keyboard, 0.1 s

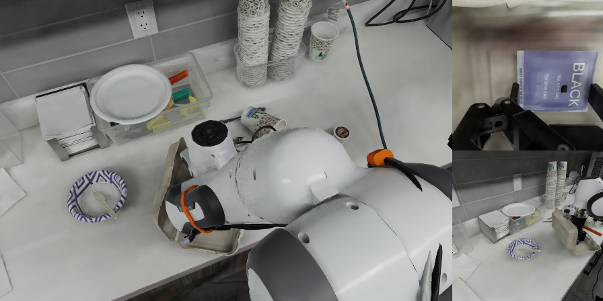R -28 897 375, 0 100 -1, -16 -1 -99, 76. Camera 907, 0 85 52, 100 0 0

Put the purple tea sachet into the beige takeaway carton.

> x40
